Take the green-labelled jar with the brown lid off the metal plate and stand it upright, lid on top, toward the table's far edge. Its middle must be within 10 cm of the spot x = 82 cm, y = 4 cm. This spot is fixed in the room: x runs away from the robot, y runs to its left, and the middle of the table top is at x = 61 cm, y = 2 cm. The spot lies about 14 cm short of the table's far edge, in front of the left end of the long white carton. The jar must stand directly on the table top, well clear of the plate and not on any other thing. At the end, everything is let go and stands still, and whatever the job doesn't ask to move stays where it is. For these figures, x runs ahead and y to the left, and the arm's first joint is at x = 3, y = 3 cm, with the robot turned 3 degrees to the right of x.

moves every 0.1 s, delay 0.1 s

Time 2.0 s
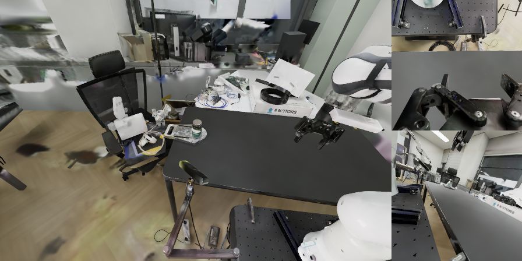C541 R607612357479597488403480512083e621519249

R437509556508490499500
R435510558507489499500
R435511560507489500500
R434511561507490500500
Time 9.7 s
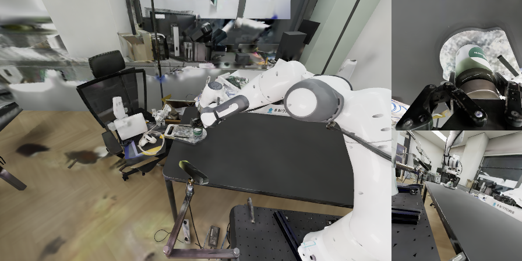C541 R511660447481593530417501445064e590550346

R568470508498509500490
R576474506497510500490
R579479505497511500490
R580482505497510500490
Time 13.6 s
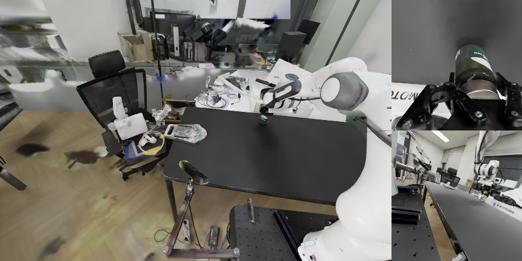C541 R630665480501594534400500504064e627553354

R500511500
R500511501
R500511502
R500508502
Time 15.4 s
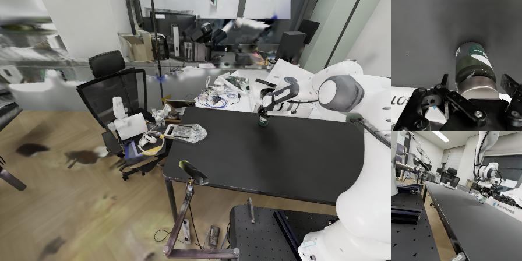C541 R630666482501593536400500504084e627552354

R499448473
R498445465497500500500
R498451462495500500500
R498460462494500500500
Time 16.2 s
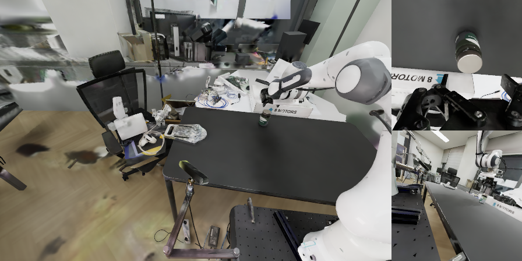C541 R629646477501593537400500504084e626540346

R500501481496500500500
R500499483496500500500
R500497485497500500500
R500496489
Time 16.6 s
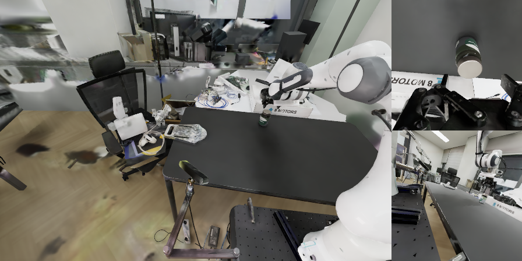C541 R629647474501594535400500503084e626539345

R500497493
R500499497
hold
R500502502
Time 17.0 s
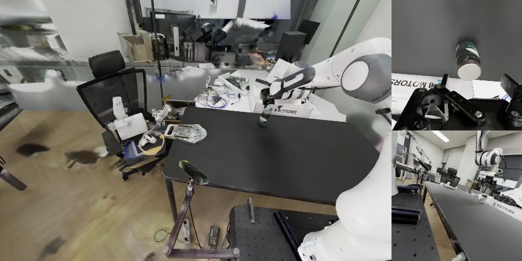C541 R629645472501594534400500503084e626537343

R500502503
R500501503
R500501503
R500501503
R500501503
R500501503
R500501503
R500501503
R500501503
R500501503
R500501503
R500501503
R500500503
R500500502
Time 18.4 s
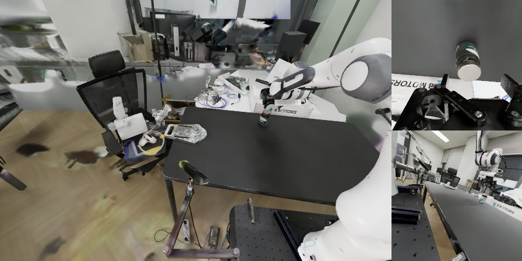C541 R629646472501594534400500504084e626537343

hold
hold
hold
hold
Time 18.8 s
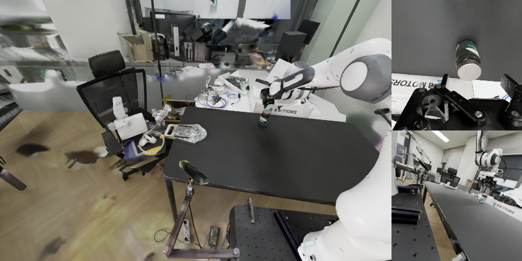C541 R629646472501594534400500504084e626537343

done
